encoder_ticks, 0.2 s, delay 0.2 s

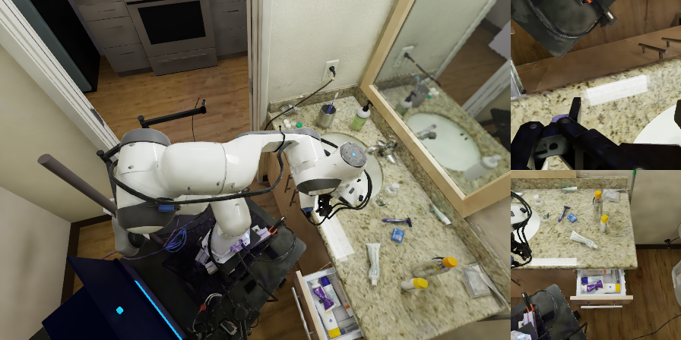R joints -25 -42 -21 -157 -8 116 7, 217 237 201, -11 6 -99, -69 72 12, 88. Camera 296 -186 996, -35 39 -85, 74 67 0
1761,1567,1814,260,1960,3373,2132,88

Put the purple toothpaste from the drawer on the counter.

1681,1588,1774,230,1914,3438,2177,88
